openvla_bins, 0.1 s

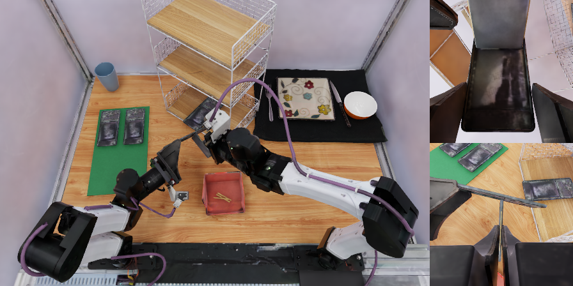R -24 -5 869, -66 -43 62, 71 -63 31, 3. L -115 13 906, 75 -57 34, -28 19 94, 75. Camera 971, -2 -51 -86

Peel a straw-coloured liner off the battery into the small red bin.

127 129 132 130 128 126 7 128 128 127 129 128 129 101
